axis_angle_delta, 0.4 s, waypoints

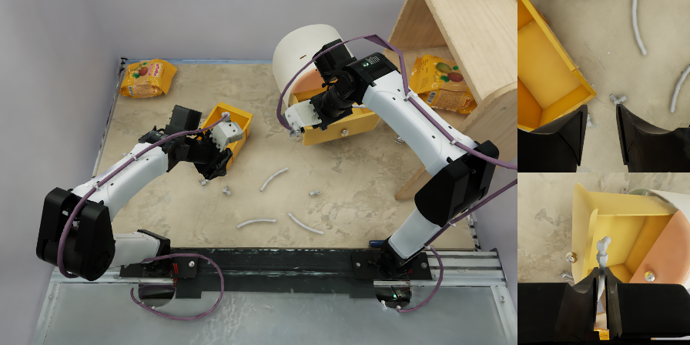R 343 -138 220, 31 19 -93, 82 45 36, 7. L 253 149 103, 31 -57 -76, -85 -52 4, 39. Camera -168 31 879, 46 1 -89, 1 -100 -1

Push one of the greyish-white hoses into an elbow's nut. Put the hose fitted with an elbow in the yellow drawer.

right position: 6.5 1.1 -4.4; rotation: 0.85 0.26 0.47 17.9; gripper: 0.0
left position: -0.8 6.6 -6.9; rotation: 0.78 0.40 0.49 22.3; gripper: 4.0
